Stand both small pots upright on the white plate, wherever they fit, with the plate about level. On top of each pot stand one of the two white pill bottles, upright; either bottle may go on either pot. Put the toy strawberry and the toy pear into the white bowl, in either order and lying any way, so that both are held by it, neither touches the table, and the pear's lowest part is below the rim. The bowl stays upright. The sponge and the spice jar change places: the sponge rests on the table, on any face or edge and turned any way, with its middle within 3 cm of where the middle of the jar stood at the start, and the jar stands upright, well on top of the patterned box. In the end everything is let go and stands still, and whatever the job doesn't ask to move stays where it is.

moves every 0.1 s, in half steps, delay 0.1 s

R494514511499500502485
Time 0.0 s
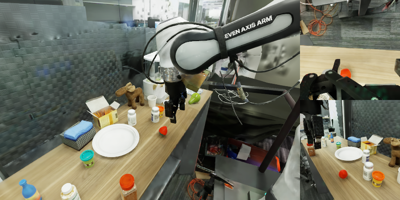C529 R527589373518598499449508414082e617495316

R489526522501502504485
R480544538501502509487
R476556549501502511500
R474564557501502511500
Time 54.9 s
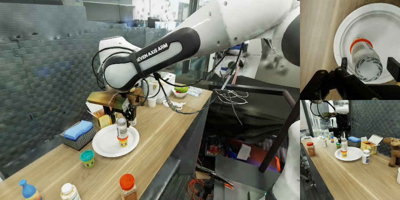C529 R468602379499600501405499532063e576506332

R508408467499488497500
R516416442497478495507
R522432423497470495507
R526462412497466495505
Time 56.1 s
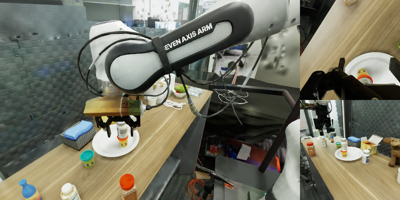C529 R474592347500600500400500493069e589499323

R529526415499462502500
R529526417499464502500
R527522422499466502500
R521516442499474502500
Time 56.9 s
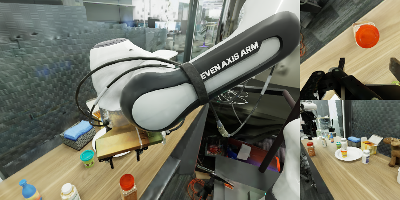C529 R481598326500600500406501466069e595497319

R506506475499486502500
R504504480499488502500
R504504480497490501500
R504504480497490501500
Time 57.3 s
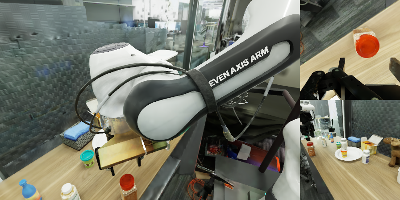C529 R482600323500600501408501461069e596497318

R503504478497488501500
R503504478498488499500
R502502482498492499500
R500500487497494501500
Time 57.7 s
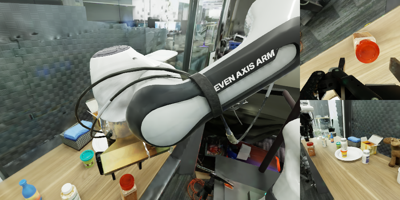C529 R482600321500600501409501458069e596497318

R501498492
R500498494
R500498494
R497498495
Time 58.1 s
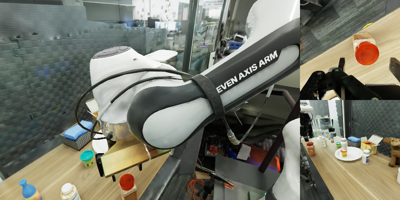C529 R483601320500600501410501457069e596497318

R497498495
R499500496
R499500496
R499500496
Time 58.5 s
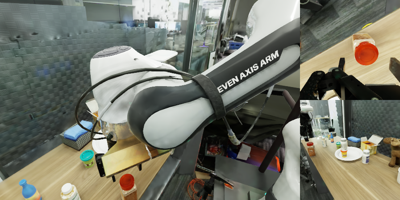C529 R482600320500600501410500455069e597497318

hold
hold
hold
hold
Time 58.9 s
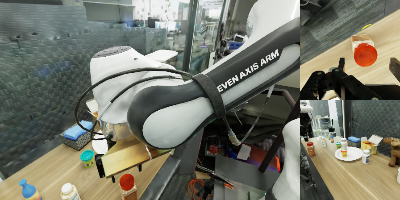C529 R482600319500600500410500455069e597497318

hold
R500514500
R499526497
R499534496
R497532495
R495530496
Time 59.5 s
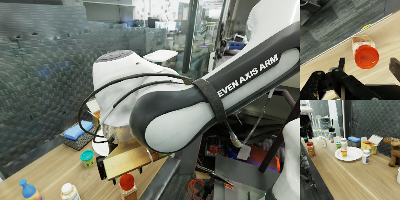C529 R483603319499600500411499455069e597497318

R494528498
R492528499
R492530499
R492530499
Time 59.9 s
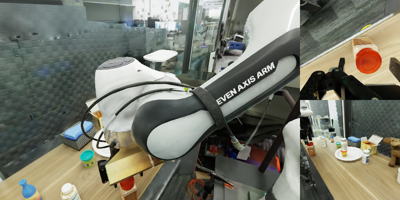C529 R483606318499600499411499455069e596497318

R492526499
R492518499
R492512499
R492510499
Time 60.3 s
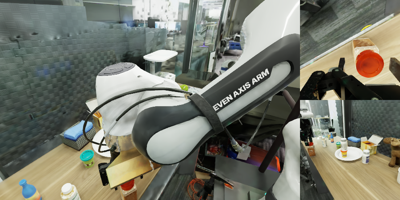C529 R483608318499600499411499455069e595497318

R494508500
R494510500501502498460
R494510500501502498460
R493508502501502498460
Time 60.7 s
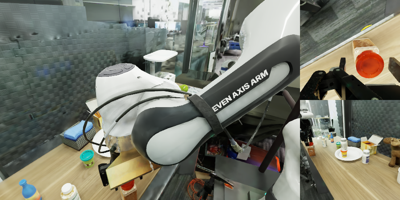C529 R483609318500600499411499455062e594497318

R493504502503502499460
R493500502503502499460
R496498501503500499460
R497498501503500499460
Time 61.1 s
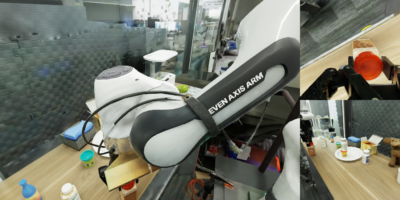C529 R483610318500600499410499456044e593498318

R499498504503500499460
R501498504
R503498503
R504498501
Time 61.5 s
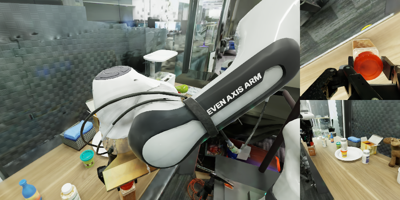C529 R482610318500600500410500456044e593498318

R504498501
R504498501
R504498499
R504498499
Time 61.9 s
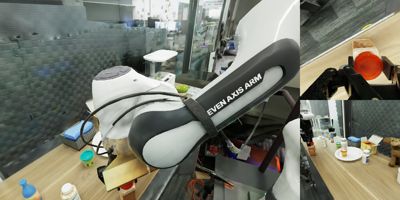C529 R482610318500600500410500456044e593498318

hold
hold
hold
hold
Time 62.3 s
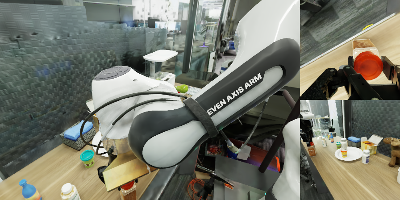C529 R482610318501600500410501456044e593498318

R500478500
R500458500
R487436515
R476420528
R465428545
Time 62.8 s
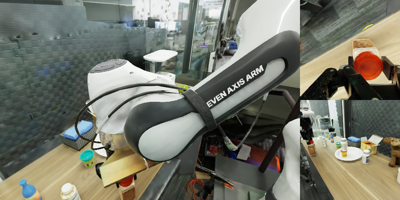C529 R481605319501600500410501456044e593498318

R456444557
R450466566
R442486570
R434504569
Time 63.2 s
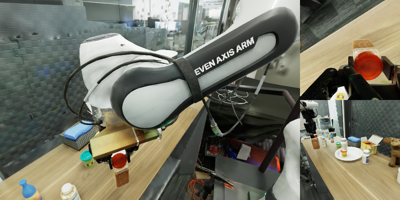C529 R476595327500600501409500458044e592498319

R430516568498494499490
R433530565498494499490
R440538556498494499490
R451534541498494499490
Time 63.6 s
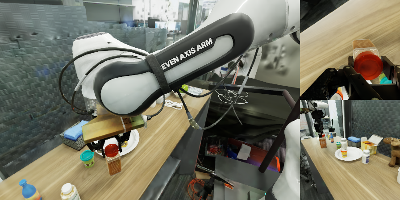C529 R468597337500600500409500458044e584501322

R462536528500494500490
R471534518499494502490
R477534514499494502490
R479530514501494504490
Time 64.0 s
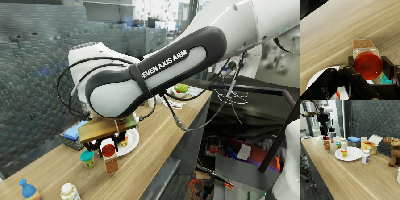C529 R464602341502600500409502458044e577504324

R479522512500494506490
R480520510500494506490
R482520509500494506490
R483520507500494506490
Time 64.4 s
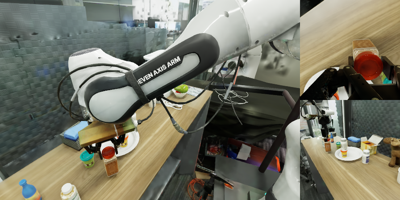C529 R463606341503600500409503458044e575505325

R485524508500494506490
R485522508500494506490
R487518506500494506490
R489512507500494506490
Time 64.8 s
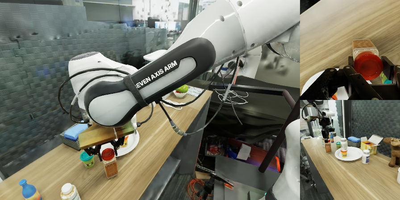C529 R463608341503600500409503458044e574506325

R489508507500494506490
R489506507500494506490
R489504507500494506490
R494506505501496504490
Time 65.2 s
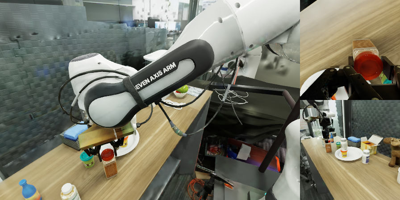C529 R462608342502600500410502457044e574506325

R497506501
R501504498
hold
hold
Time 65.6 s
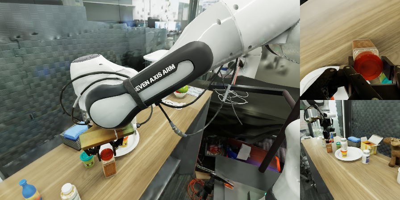C529 R461609343500600500410501456044e574506325

hold
hold
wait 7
R502498501500500500518
R502498501500500500518
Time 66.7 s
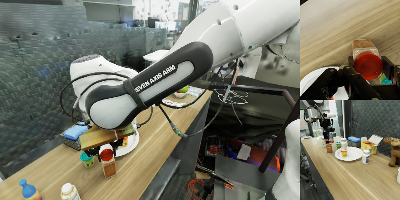C529 R461609342500600500410501456044e574506325

R503496499500500500518
R503496499500500500512
R503480499
R503464499
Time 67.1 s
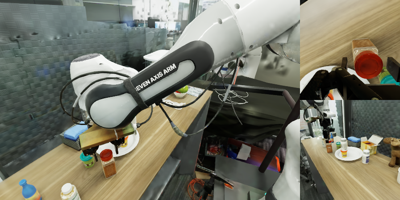C529 R461608342500600500410500456061e574506325

R487446506500494500512
R473432512499490497512
R453438521499484496510
R438452529497480495500
